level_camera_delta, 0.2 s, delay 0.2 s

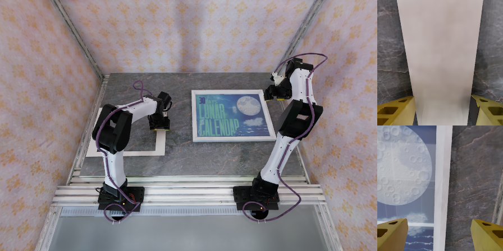R 449 729 573, -1 98 17, 100 1 4, 55. L -150 838 452, -1 100 3, 100 1 0, 48. Camera 852, 0 87 49, 100 0 0

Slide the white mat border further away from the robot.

R500500500500500500501 L503492592496501500457
